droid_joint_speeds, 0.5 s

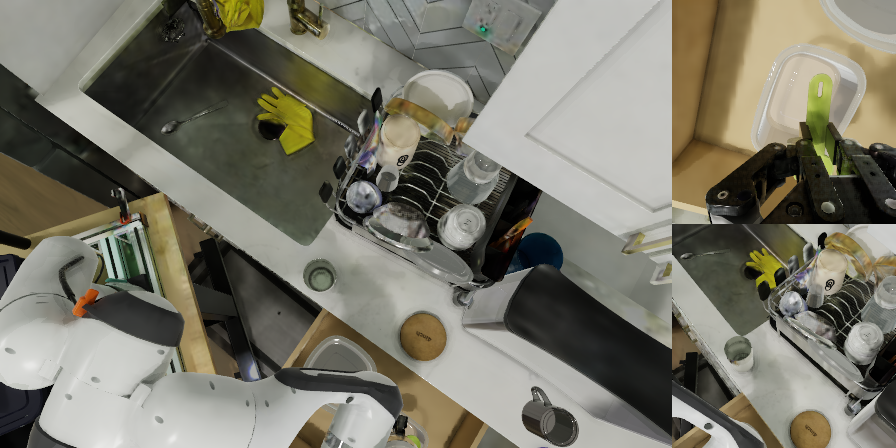R joints -42 36 -2 -98 2 142 -11, 507 -483 161, 7 -8 -99, 55 83 -3, 19. Camera 473 -203 1171, 8 22 -97, 94 -34 0

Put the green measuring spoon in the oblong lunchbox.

[-0.02, 0.21, 0.02, 0.06, 0.00, 0.14, 0.00, 1.00]
